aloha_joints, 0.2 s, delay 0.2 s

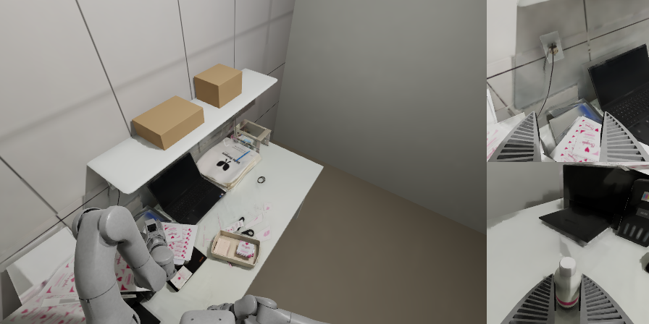R joints -50 -56 -58 -140 7 -28 34, 123 137 53, -14 81 -57, 99 17 0, 37. L joints -96 10 170 -163 -164 -74 57, 469 353 328, 70 52 -49, 49 -85 -20, 99. Camera -63 -61 1311, 70 -3 -72, -1 -100 3
[-1.674, 0.167, 2.965, -2.848, -2.867, -1.300, 0.988, 0.83, -0.874, -0.980, -1.014, -2.443, 0.122, -0.493, 0.598, 0.31]

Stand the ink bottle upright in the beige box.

[-1.674, 0.167, 2.965, -2.848, -2.867, -1.300, 0.988, 0.83, -0.863, -1.001, -0.968, -2.558, 0.173, -0.596, 0.602, 0.26]
